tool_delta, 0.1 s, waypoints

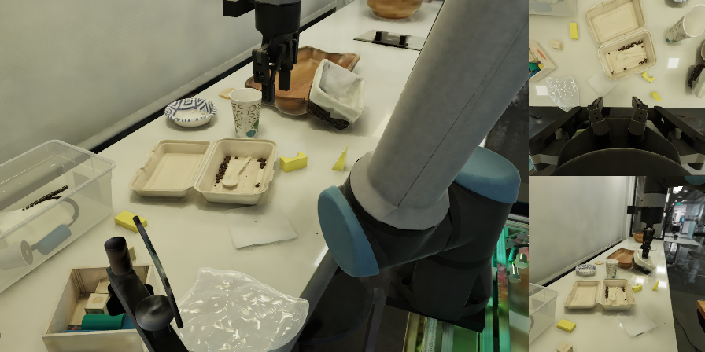R 22 313 753, 0 100 1, 46 -1 89, 58. Camera 580, 0 56 83, 100 0 0

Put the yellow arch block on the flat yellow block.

R504563542501500464494
